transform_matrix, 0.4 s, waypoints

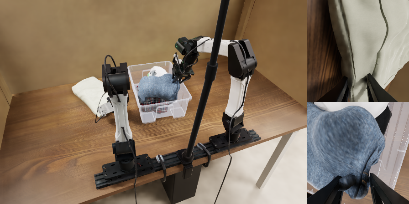R 335 -101 176, 18 32 -93, 1 -95 -32, 37. L 410 242 26, 64 22 -74, 68 29 67, 24. Camera -559 313 867, 72 -23 -65, -31 -95 0
right matrix: 0.984 0.011 0.179 0.335 -0.046 -0.948 0.316 -0.101 0.173 -0.319 -0.932 0.176; gripper: 0.037
left matrix: -0.364 0.679 0.637 0.410 0.930 0.294 0.218 0.242 -0.039 0.673 -0.739 0.026; gripper: 0.024

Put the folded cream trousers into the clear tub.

right matrix: 0.988 0.004 0.155 0.334 -0.044 -0.951 0.306 -0.104 0.148 -0.309 -0.939 0.169; gripper: 0.000
left matrix: -0.346 0.724 0.597 0.396 0.938 0.266 0.220 0.241 0.000 0.637 -0.771 0.009; gripper: 0.000
